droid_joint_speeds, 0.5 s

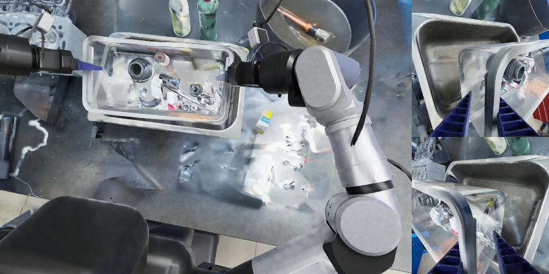R joints 76 -144 -94 -73 35 -64 88, 499 -154 269, 27 67 -69, 35 -74 -58, 41. L joints 81 127 98 -93 137 53 79, 472 200 272, 40 -60 -69, -20 -79 58, 35. Camera 182 -169 874, 24 6 -97, 17 -98 -2

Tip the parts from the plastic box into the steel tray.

[0.11, 0.02, -0.06, -0.07, 0.01, 0.28, -0.23, 1.00, 0.08, -0.06, 0.00, -0.14, -0.10, -0.35, 0.12, 1.00]
